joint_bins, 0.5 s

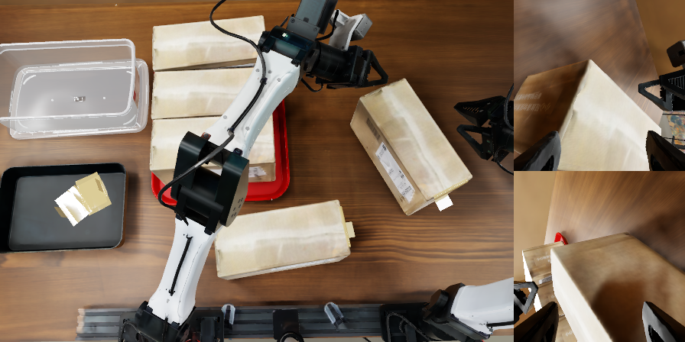R joints -33 96 60 -31 -51 28, 367 -323 153, 62 54 -57, -44 -36 -82, 56. L joints -28 140 129 -44 49 -19, 443 -149 187, -3 -85 -53, -42 -47 78, 55. Camera 34 67 920, 30 1 -95, -4 -100 -2

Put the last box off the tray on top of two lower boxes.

127 41 84 138 156 159 149 126 132 129 132 125 123 151
